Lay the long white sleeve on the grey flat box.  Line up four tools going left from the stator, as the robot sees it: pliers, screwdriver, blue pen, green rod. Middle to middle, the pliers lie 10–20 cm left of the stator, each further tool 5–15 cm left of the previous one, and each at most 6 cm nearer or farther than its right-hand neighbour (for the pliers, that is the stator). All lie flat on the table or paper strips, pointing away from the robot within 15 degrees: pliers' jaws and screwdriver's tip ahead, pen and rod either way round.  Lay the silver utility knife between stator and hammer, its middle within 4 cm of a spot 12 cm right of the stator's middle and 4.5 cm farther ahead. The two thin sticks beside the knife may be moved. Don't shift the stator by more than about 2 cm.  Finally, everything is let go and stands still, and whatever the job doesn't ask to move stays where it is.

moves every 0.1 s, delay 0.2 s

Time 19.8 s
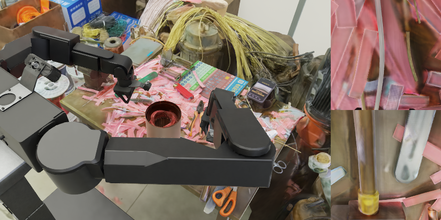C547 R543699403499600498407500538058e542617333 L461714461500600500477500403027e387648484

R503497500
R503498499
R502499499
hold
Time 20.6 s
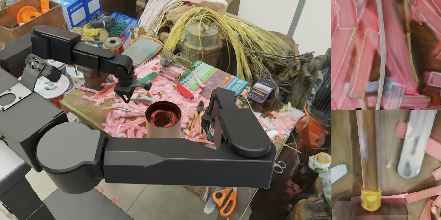C547 R544698403499600499408500539058e542616332 L462713461500600500477500403027e388648484

L500514502500501500500
L501525503500502500500
L498524503
L496524501e508496499
L498521500e509493500
L497516503
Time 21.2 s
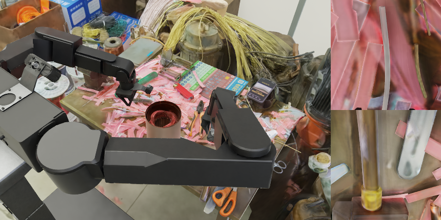C547 R544698403499600499408500539058e542616332 L463720462501600499476499403027e389649483

L500512502
L498513501500501500500
L498513499e505499499
L497514499e506498499
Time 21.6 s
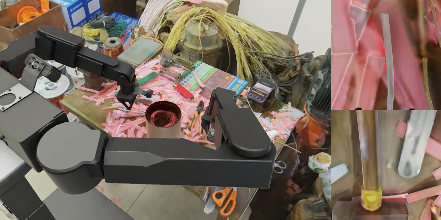C547 R544698403499600499408500539058e542616332 L463725462501600499475500403027e392648483

L497510500
L500506502
L500506501
L499505500
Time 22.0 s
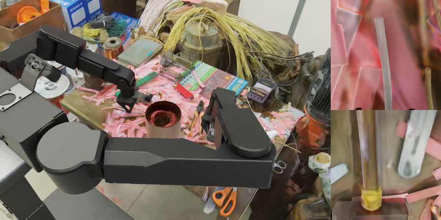C547 R544698403499600499408500539058e542616332 L462730462501600500475500403027e394648483

L499504499
L498503499
L498503499
L498503499
L498503499
L498503498
L498503498
L499503499
hold
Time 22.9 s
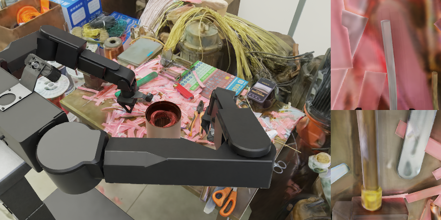C547 R544698403499600499408500539058e542616332 L462730462501600499475500403027e394648483

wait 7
L500502500
L500502500
L500502500
L500502500
L500502500500500501473
L499502500500500501473
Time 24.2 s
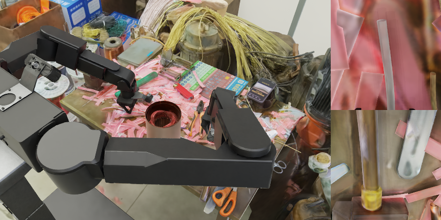C547 R544698403499600499408500539058e542616332 L462731462501600500474500403027e394648483

L499502499499500501487
L498499499499500500493
L498499499500499500493
L498499499499500500493
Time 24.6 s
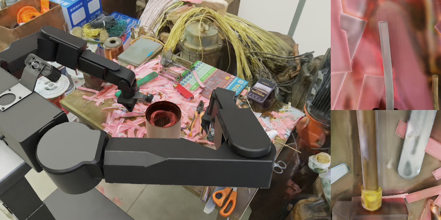C547 R544698403499600499408500539058e542616332 L463731463501600500474500403007e394648482

L498499499
L498500499
L498500499
L497499499
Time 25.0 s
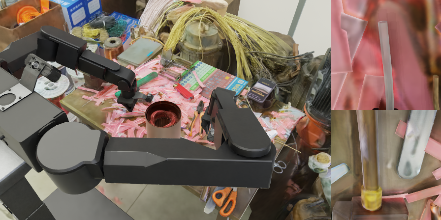C547 R544698403499600499408500539058e542616332 L463731463501600500474500403008e394648482

L500500500
hold
L500499501
hold
hold
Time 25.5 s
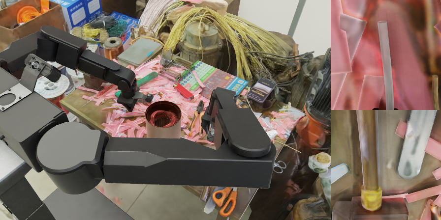C547 R544698403499600499408500539058e542616332 L463731463501600500474500404007e394648483

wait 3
L500485501
L500472501
L506455510502501498493
L512443523504501496493
L515455534505500496493
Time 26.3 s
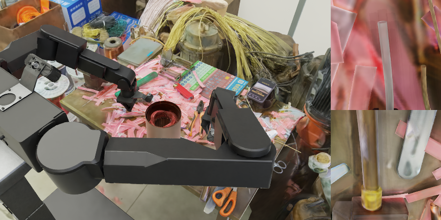C547 R544698403499600499408500539058e542616332 L462727462498600499473499404007e394646483

L516473537505500496493e503472502
L515485541505499497493e507478500
L509487529504499499493
L513486526504499498493
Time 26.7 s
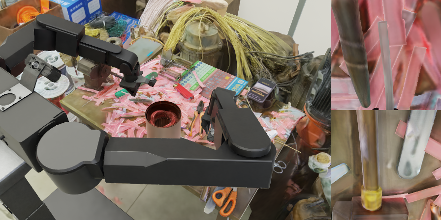C547 R544698403499600499408500539058e542616332 L467714472503600504470505405007e394637484

L514486529504502498493
L517483540506500497493
L512484532506499497493
L507487530506499498493
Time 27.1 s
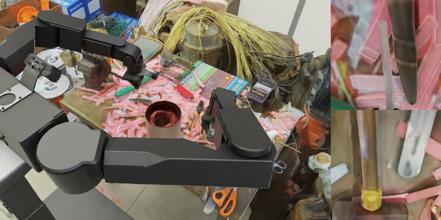C547 R544698403499600499408500539058e542616332 L471712482504600507468508406007e396634484

L507489533506502497493
L507486543507501497493
L505486532506499498493
L502488531506499497493
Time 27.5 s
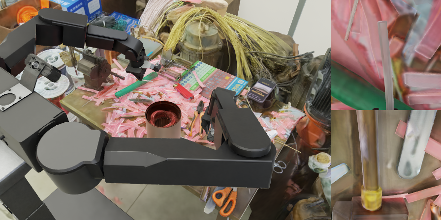C547 R544698403499600499408500539058e542616332 L473710495508599514465516408007e398631483

L500491533507503497493
L495490542508501497493
L496488531506499498493
L493489530505499498493
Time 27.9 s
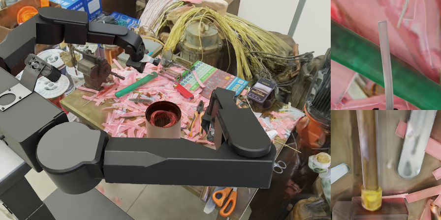C547 R544698403499600499408500539058e542616332 L473710505512597521463523410007e398630483

L489492536507502497493
L482493546508500497493
L484491535505498498493
L484491535506498498493
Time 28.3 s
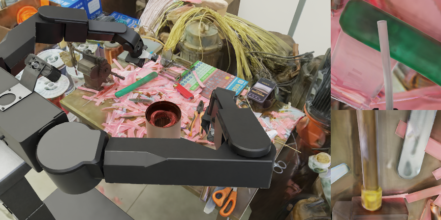C547 R544698403499600499408500539058e542616332 L472710514516595527460531414007e398629483

L487491537507501496493
L481492543508500497493
L482491535506498498493e487500503
L483494532505498498493e490502503
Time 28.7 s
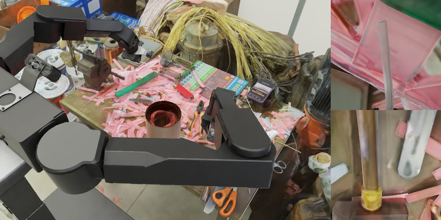C547 R544698403499600499408500539058e542616332 L468711525521592533458539418007e396629484

L487498534505499496493
L481505539505499498493
L483503529504498499493
L487506527504498500493
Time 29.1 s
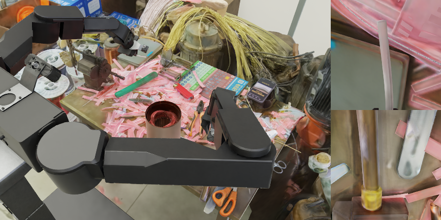C547 R544698403499600499408500539058e542616332 L463710537525588539458547422007e395630484

L492510526503501499493
L489513530504499500493
L491509525503498500493
L495508517503498499493
